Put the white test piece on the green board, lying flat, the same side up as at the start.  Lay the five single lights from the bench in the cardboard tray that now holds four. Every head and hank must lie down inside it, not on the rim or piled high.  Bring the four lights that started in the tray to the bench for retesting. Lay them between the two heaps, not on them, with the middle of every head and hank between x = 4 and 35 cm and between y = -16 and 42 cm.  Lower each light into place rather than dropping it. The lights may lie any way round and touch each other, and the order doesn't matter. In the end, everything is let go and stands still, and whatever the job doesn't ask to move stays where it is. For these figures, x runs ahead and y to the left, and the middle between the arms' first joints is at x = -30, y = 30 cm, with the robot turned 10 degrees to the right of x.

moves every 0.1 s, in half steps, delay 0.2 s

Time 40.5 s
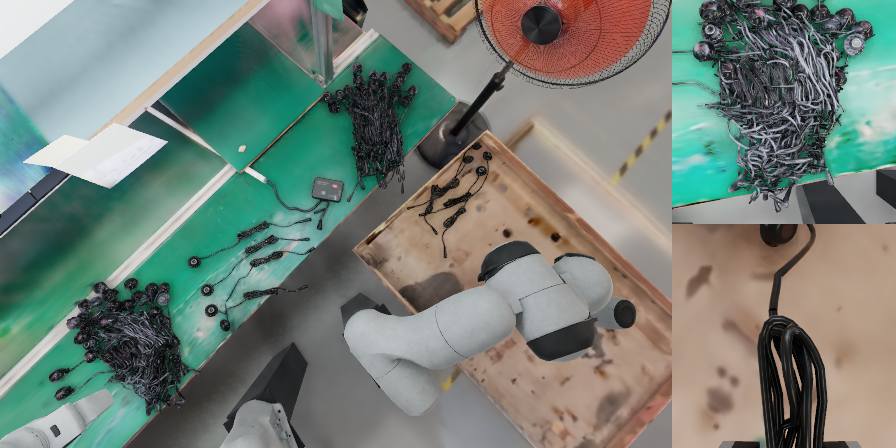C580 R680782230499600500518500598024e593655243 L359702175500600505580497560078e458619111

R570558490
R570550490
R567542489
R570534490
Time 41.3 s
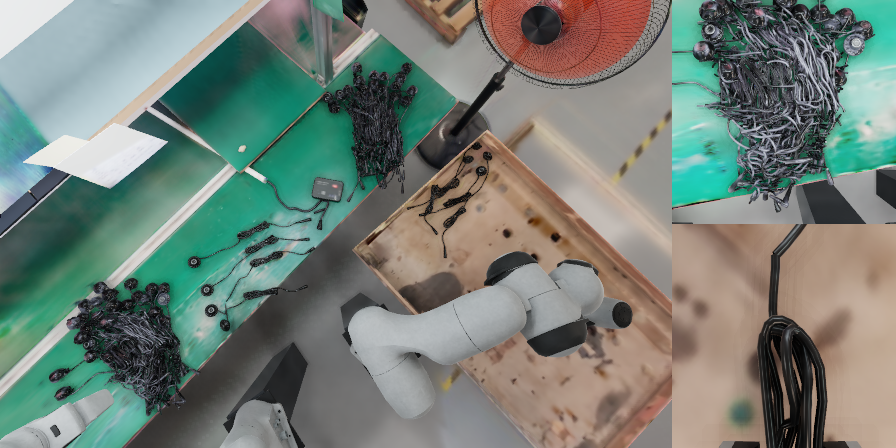C580 R694800228498600501516499599024e604675239 L359702175500600505580497560078e458619111

R539506494
R529496496497500497524
R523488499497500497524
R523482497497500497519
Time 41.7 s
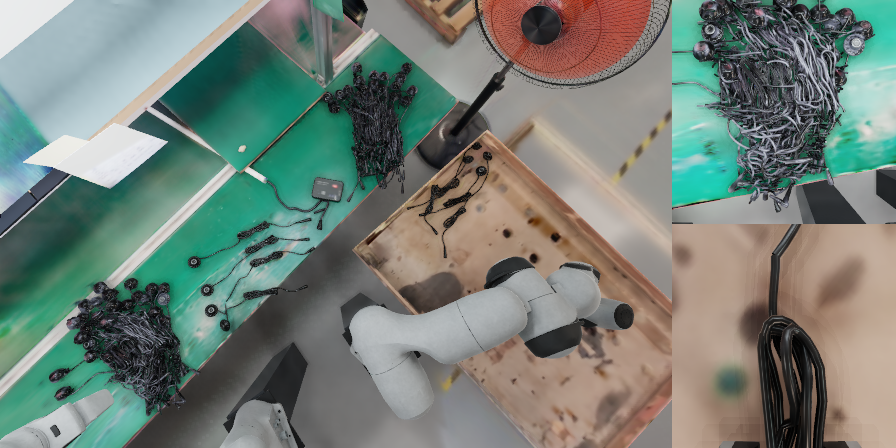C580 R698804227498600502516498599028e606681237 L359702175500600505580497560078e458619111

R522478495
R519480494
R517482493
R510486493
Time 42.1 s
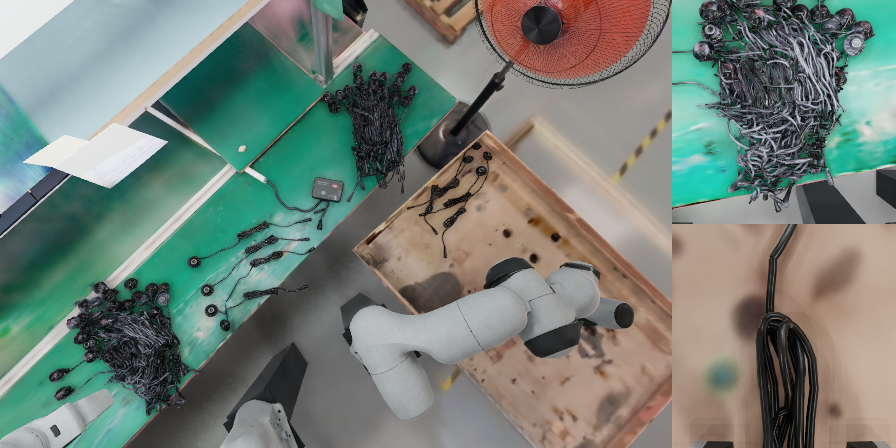C580 R699804228499600502516498599046e606682237 L359702175500600505580497560078e458619111

R504490494
R498454496
R496416500
R484380513500490500500
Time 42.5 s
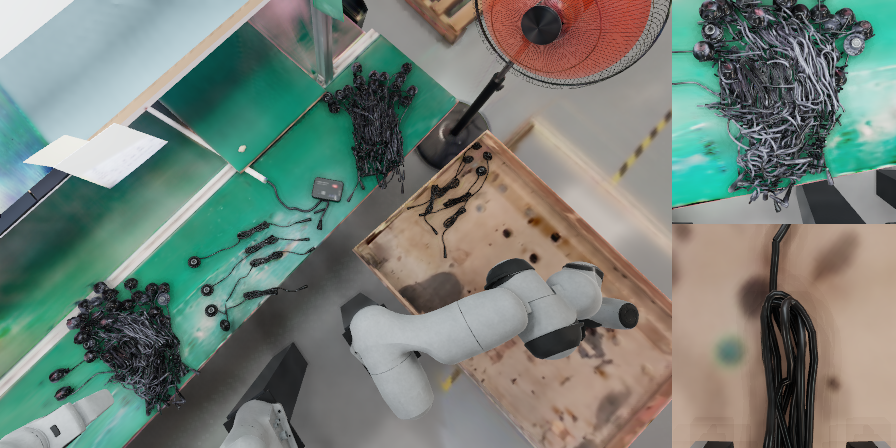C580 R701802226500600500516500599046e606681236 L359702175500600505580497560078e458619111

R468356527503482501500
R438380548503474503500
R411414561504470505500
R399450564504468505500
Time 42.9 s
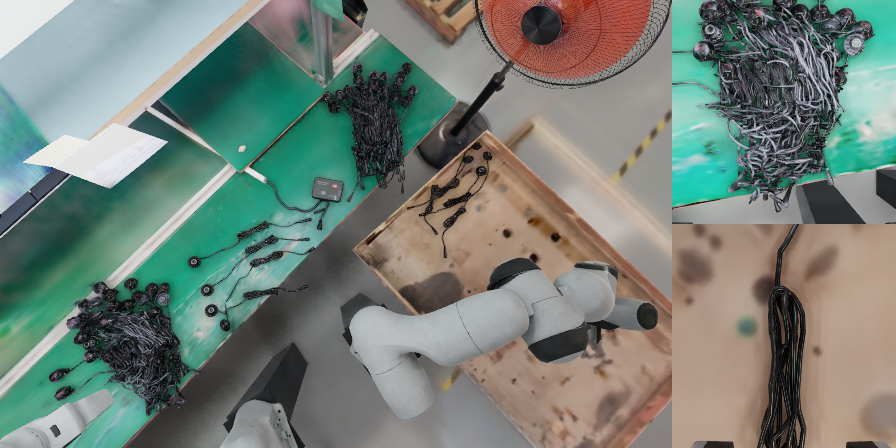C580 R704786229501600500510500599046e603672237 L359702175500600505580497560078e458619111

R392480569502468506500
R394494568503466503500
R402498565503468501500e459434506
R404496566504468500500e461434501
